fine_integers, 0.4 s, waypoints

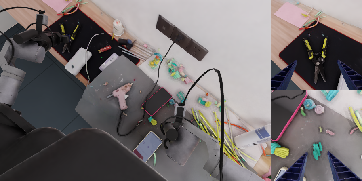R 333 -106 23, 31 14 -94, 41 -91 0, 51. L 370 630 95, 68 40 -62, 50 -86 0, 103. Camera 158 -19 847, 25 18 -95, 59 -81 0
33349,-10599,2324,-29614,-6297,-5242,5148,36983,63032,9474,-25453,-6873,-12372,10274

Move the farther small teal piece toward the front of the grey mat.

33592,-10452,1248,-29594,-6319,-5244,4753,36996,63034,9491,-25470,-6871,-12355,10340
